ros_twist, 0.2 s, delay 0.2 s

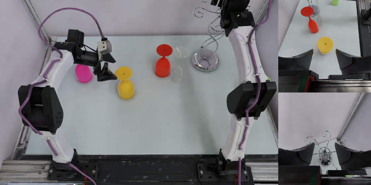R 589 -324 388, 94 -31 -16, -32 -95 -5, 75. L 384 138 201, 13 -89 -43, -99 -15 1, 84. Camera -178 5 941, 51 3 -86, 1 -100 -3

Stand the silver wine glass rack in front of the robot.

right_twist: {linear: {x: 0.005, y: -0.001, z: -0.096}, angular: {x: -0.01, y: 0.06, z: 0.01}}
right_gripper: {position: 0.045}
left_twist: {linear: {x: 0.005, y: -0.066, z: -0.069}, angular: {x: 0.00, y: 0.00, z: 0.00}}
left_gripper: {position: 0.084}
